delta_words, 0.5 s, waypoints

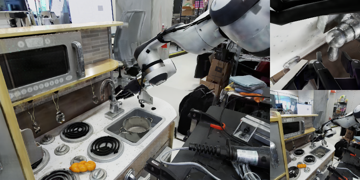R -112 416 844, -83 54 9, -44 -56 -70, 41. Camera 471, 0 40 92, 100 0 0

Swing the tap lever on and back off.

R left 6 down 3 near 4 ccw 2 tipright 1 open 1
